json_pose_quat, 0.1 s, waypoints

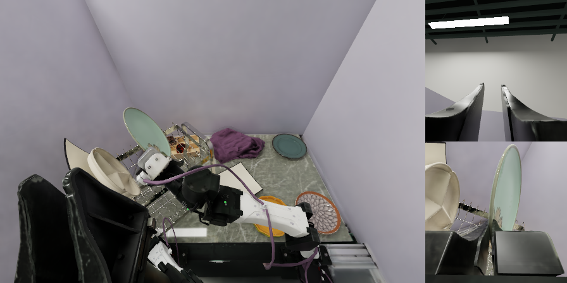R 177 251 519, 61 75 23, 64 -65 42, 6. L -54 190 771, 14 14 98, 15 -98 12, 28. Camera -101 72 880, 67 2 -74, 0 -100 -3
{"right": {"position": [0.177, 0.251, 0.519], "rotation": [0.173, -0.488, -0.382, -0.765], "gripper": 0.006}, "left": {"position": [-0.054, 0.190, 0.771], "rotation": [0.068, -0.073, -0.067, -0.993], "gripper": 0.028}}

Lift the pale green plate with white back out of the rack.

{"right": {"position": [0.223, 0.166, 0.535], "rotation": [0.003, -0.548, -0.380, -0.746], "gripper": 0.000}, "left": {"position": [-0.045, 0.193, 0.764], "rotation": [0.080, -0.081, -0.071, -0.991]}}
